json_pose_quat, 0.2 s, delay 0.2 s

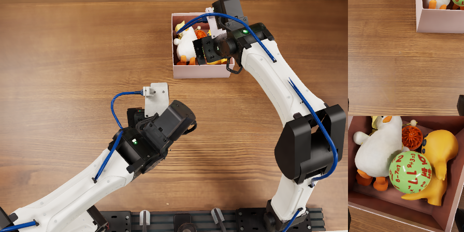R 477 -96 160, 46 14 -87, 30 -95 0, 94. L 278 59 187, 68 -3 -73, -1 -100 4, 95. Camera 39 30 893, 30 -1 -95, -3 -100 0
{"right": {"position": [0.477, -0.096, 0.160], "rotation": [0.037, -0.957, -0.147, -0.248], "gripper": 0.094}, "left": {"position": [0.278, 0.059, 0.187], "rotation": [0.020, 0.931, 0.004, 0.364], "gripper": 0.095}}

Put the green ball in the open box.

{"right": {"position": [0.477, -0.095, 0.192], "rotation": [0.043, -0.948, -0.148, -0.279], "gripper": 0.095}, "left": {"position": [0.279, 0.059, 0.187], "rotation": [0.021, 0.931, 0.005, 0.364]}}
